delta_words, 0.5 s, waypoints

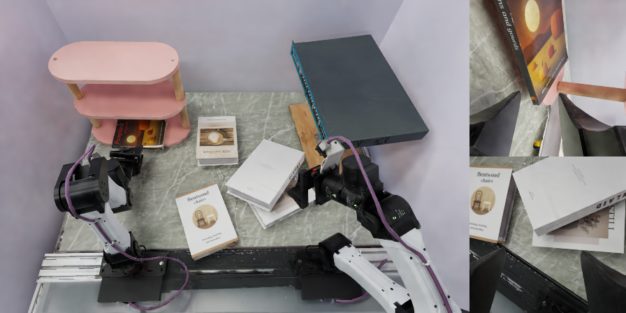R 196 693 333, -52 56 64, 84 22 50, 80. L -340 894 559, -10 29 95, 17 -94 30, 43. Camera 966, 1 85 52, 100 -2 0

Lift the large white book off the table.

R tipaway 0 close 1 L right 50 down 3 near 22 tipnear 3 cw 27 tipleft 8 close 14
